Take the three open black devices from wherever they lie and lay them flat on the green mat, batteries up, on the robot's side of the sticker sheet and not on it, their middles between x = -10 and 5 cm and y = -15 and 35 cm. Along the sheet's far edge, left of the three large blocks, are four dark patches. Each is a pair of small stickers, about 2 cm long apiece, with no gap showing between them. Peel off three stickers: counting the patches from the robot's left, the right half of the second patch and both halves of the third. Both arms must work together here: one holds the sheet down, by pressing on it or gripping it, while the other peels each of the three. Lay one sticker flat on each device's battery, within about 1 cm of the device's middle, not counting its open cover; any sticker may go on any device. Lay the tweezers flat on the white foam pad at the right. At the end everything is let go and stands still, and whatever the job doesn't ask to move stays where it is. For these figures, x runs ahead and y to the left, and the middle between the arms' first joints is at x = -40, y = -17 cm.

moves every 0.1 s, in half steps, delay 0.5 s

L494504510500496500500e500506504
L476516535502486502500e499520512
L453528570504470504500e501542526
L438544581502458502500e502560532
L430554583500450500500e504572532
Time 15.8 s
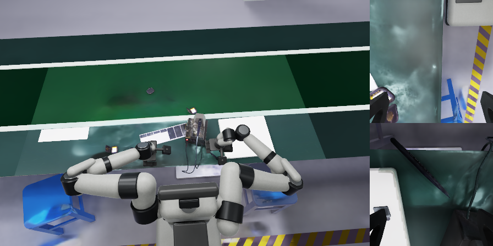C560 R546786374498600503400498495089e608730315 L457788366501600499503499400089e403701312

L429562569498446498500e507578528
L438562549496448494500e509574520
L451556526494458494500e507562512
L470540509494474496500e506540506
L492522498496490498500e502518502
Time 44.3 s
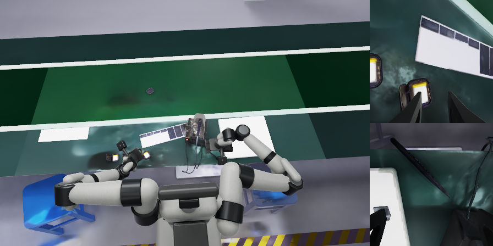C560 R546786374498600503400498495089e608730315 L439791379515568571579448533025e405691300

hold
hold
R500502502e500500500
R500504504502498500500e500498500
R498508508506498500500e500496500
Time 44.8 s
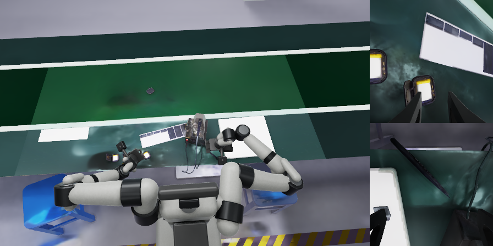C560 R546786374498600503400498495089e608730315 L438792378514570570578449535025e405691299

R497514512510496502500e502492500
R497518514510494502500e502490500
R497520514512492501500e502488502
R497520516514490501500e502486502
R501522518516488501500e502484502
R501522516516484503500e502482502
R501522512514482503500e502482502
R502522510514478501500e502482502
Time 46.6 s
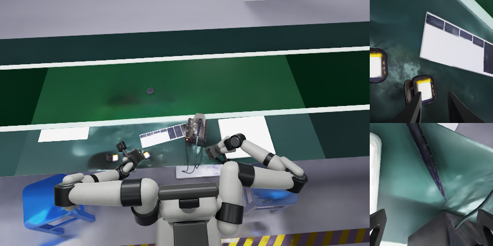C560 R545801380485595527410498456089e609721316 L438792378514570570578449535025e405691299

R517504485498482496500e500488496
R517504485498486496500e500490496
R511506482496490498500e500492498
R505504486496494498500e500496500
R502500496e500498500
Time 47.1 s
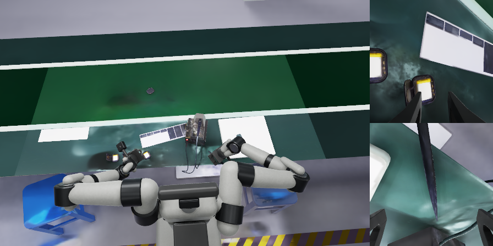C560 R547804375481595523423500436089e609718315 L438792378514570570578449535025e405691299

hold
hold
hold
hold
hold
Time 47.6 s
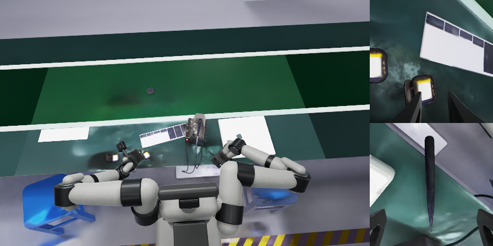C560 R550805372481596519429500430089e609716315 L438792378514570570578449535025e405691299

hold
R500504500500500500460
R500510498500500500460
R500512498500500502460
R498512496500500502471
R496512496500500502487
R496512496
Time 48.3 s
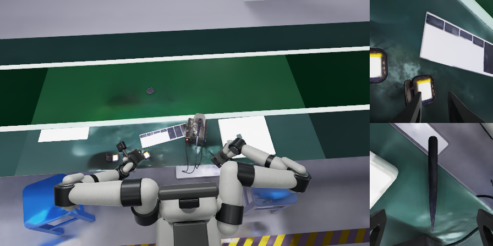C560 R551805372482596519429501429082e609716315 L438792378514570570578449535025e405691299

R498512498e496494508
R498510498e494492508
R498502508
R497500516
R498508504500502500500
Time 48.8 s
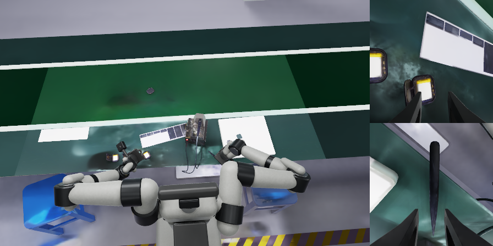C560 R551807372482596520429501429025e609717315 L438792378514570570578449535025e405691299

R498508500
R496508500
R500512500e496496506
R500514500e496494506
R500506506
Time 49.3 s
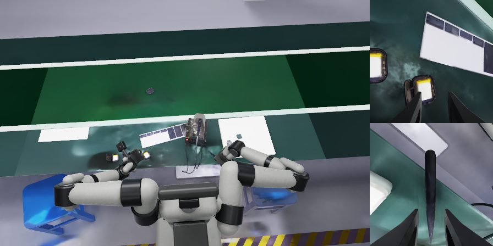C560 R551810372482596519429501429025e609716315 L438792378514570570578449535025e405691299

R497500516
R500506508
R500506504
R498506502
R500500500
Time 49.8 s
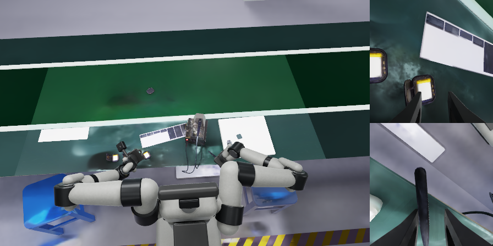C560 R550813370482597517429499430025e608717316 L438792378514570570578449535025e405691299

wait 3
R498500502500500500481
R498500502500500500481
R500500502500500500492
hold
hold
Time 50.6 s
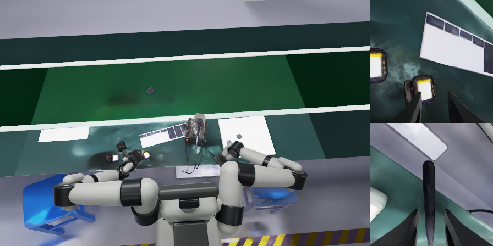C560 R551813371482597518429500430025e608717317 L438792378514570570578449535025e405691299

hold
R500482500
R500466500
R498452504500504500500
R502450510502508500500
R499450516502518500500
R499448522502526498500
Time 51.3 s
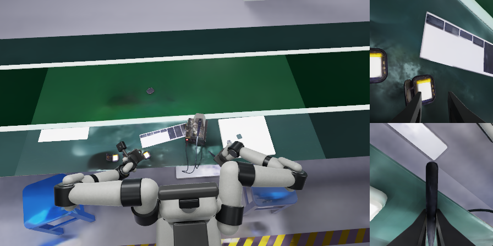C560 R550813371482597518429500430009e608717317 L438792378514570570578449535025e405691299

R499466518502516498500e494470504
R500484508e496480504
hold
R496498502
hold
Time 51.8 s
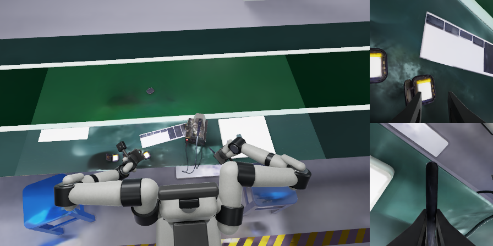C560 R550803373483597519423499437009e608711316 L438792378514570570578449535025e405691299

hold
hold
hold
hold
R498500506500504502500e500502502
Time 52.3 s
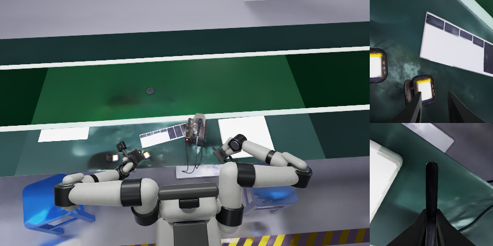C560 R550799375485597521420501440009e607708317 L438792378514570570578449535025e405691299

R497502530506514504500e498508506
R499502562512528507500e495514514
R504502592518542507500e493522520
R512496617520554507500e491528526
R524494627518566509500e489532529
R542498626516576509500e487536531
R559502615510584506500e483536531
R568508593500586508500e481536531
R569516567490586508500e479536531
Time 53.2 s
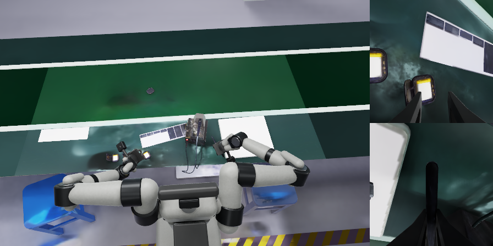C560 R551801388487594533408501460009e606711320 L438792378514570570578449535025e405691299

R566518543484582507500e479532529
R551524516480572509500e481528525
R538522502479560511500e483522519
R524518495482546509500e487518515
R510512492488528505500e492512510
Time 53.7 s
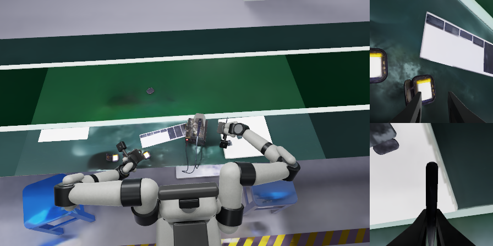C560 R565801417510590542405496531009e603719327 L438792378514570570578449535025e405691299

R500506494494510504500e496506504
R498502494
R500502496
R500502496
R500502496
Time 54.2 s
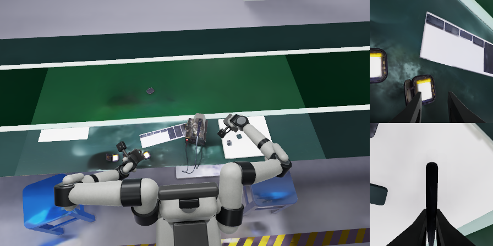C560 R577806421521596519435499576009e599724332 L438792378514570570578449535025e405691299

R500502496
R500502496
hold
hold
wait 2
R500512500
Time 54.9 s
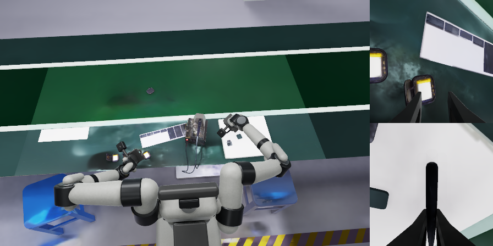C560 R577806420521596517437500578009e598725333 L438792378514570570578449535025e405691299

R500524500
R498526500
R498516502
R498504504502498500518
R500502504502500498518
R498502504502500498512
R498500504
hold
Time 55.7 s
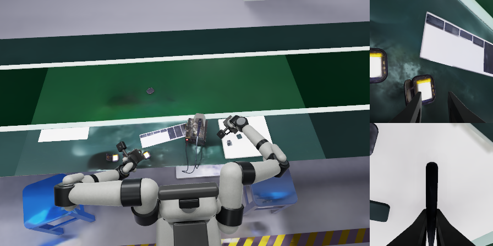C560 R577810419521597515438501579009e598727333 L438792378514570570578449535025e405691299

hold
hold
R500470502
R500442502
R492410502502498504500
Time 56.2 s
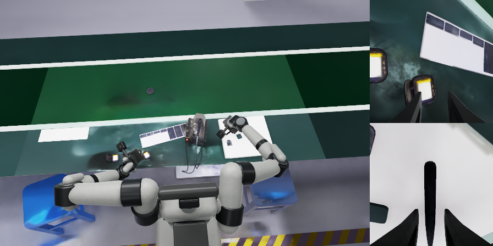C560 R577810420521597515438501579025e597727333 L438792378514570570578449535025e405691299

R490398500504500504500
R458408496509500512475
R430422493515498521475
R412432488517496525488
R414434488515498525500
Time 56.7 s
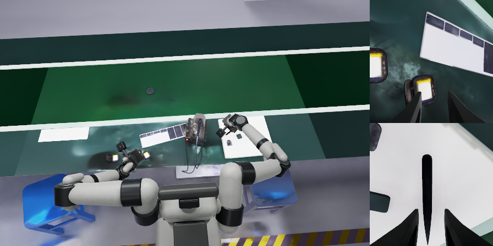C560 R575804420520597516437500578025e598724333 L438792378514570570578449535025e405691299

R414432488515498525500
R414432488517496525500
R412432488517496525500
R412434488515498525500
R410432488515498525500
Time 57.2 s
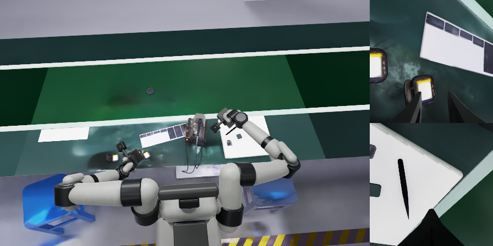C560 R560783418505596527437482576000e603715328 L438792378514570570578449535025e405691299

R410430490517496525500
R408428492519496525500
R406430490517496525500
R402430487517494527500e487490519
R404428487517494527500e483488521
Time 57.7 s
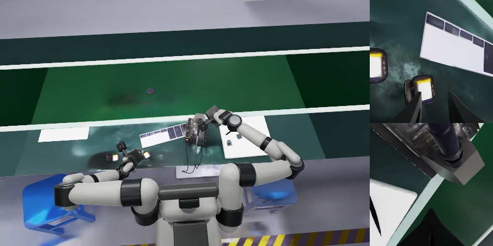C560 R537768415483591539442459571000e604711327 L438792378514570570578449535025e405691299

R442456491509496514500
R476482495502498506500
hold
hold
hold
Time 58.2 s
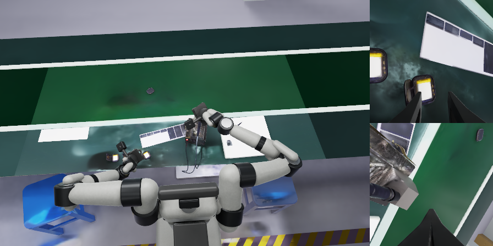C560 R515751413464578552452437561000e602710329 L438792378514570570578449535025e405691299

R496506500e498500502
R480518501496500508500e491506512
R456534500489498516500e481512523
R432550497485498521500e468518537
R412562492483496523500e456520546
R397578483481496523500e443520553
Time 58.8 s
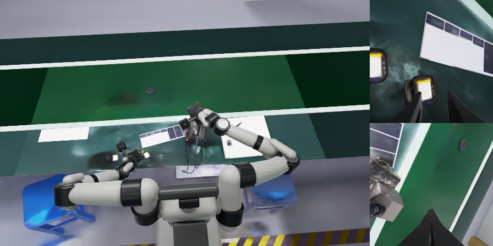C560 R509746412459574553454433559000e600710332 L438792378514570570578449535025e405691299

R391590475481498519500e429516559
R390600465483498513500e419510558
R400606461488498505500e409502556
R418608462494498498500e403496551
R439602469502498490500e402490543
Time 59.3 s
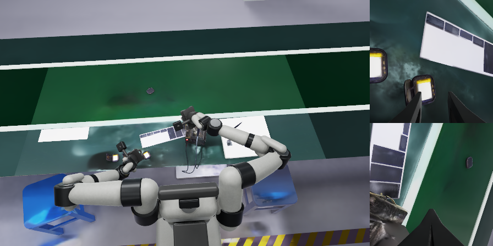C560 R496760411448574544464435567000e593713339 L438792378514570570578449535025e405691299

R461590480511498484500e402486535
R480574497519498483500e405482528
R493554514523498483500e411480518
R501534528527498483500e421480512
R500514532527496485500e434482507
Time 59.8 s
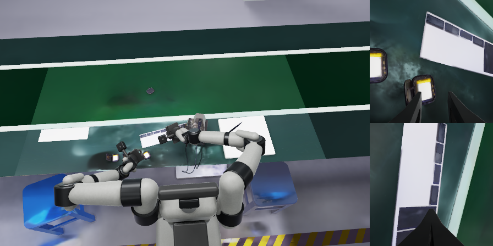C560 R475791402445576534467442575000e573715352 L438792378514570570578449535025e405691299

R499502526520496491500e450486504
R495496518512498495500e470490501
R496496508506498498500e488496499
R496498500
hold
